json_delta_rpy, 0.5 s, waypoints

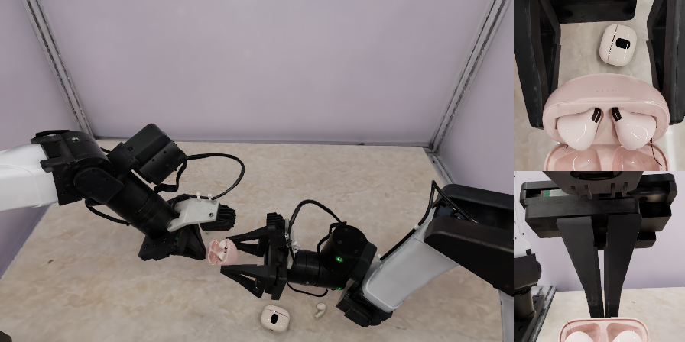R 173 46 190, 3 98 17, 100 -3 -1, 49. L 177 101 191, 0 -54 -84, -100 4 -3, 0. Camera -146 -6 657, 75 2 -66, 3 -100 0

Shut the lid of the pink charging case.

{"right": {"position": {"x": -0.7, "y": -0.7, "z": 2.1}, "rotation": {"roll": 0.3, "pitch": -0.3, "yaw": 0.1}, "grip": 0.43}, "left": {"position": {"x": -2.6, "y": -14.3, "z": 17.4}, "rotation": {"roll": 0.3, "pitch": 1.8, "yaw": 0.5}}}
